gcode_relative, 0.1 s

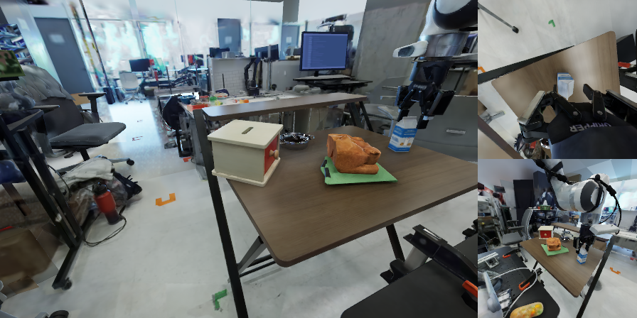R 602 -204 89, -1 0 -100, -95 32 1, 68. Camera 244 441 268, 85 -27 -45, -32 -95 -4

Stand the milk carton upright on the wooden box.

G91 G1 X0.3 Y-0.3 Z-2.4 A0.0 B0.0 C0.0 S67.8
